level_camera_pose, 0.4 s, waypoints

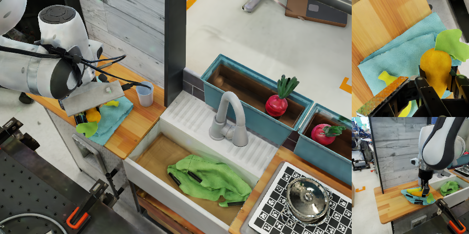R -228 822 523, -1 100 -2, -89 -1 -46, 28. Camera 876, 0 85 53, 100 0 0
R443705381499600498411499454028

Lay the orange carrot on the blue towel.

R444710382500600501412500452000
